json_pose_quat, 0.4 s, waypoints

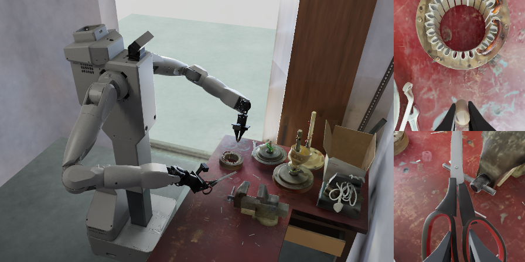R 538 -264 160, 54 53 -65, 70 -71 0, 18. L 603 242 117, -5 -37 -93, -99 12 1, 13. Base. Camera 876 -1490 1365, -25 79 -56, 95 30 0
{"right": {"position": [0.538, -0.264, 0.160], "rotation": [0.157, -0.842, -0.345, -0.385], "gripper": 0.018}, "left": {"position": [0.603, 0.242, 0.117], "rotation": [0.143, 0.654, -0.733, 0.123], "gripper": 0.013}, "base": [0.000, 0.000, 0.000]}

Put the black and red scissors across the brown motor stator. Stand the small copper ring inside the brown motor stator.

{"right": {"position": [0.539, -0.248, 0.157], "rotation": [0.182, -0.814, -0.418, -0.360], "gripper": 0.005}, "left": {"position": [0.591, 0.195, 0.112], "rotation": [0.155, 0.604, -0.773, 0.114], "gripper": 0.000}, "base": [0.000, 0.000, -0.001]}
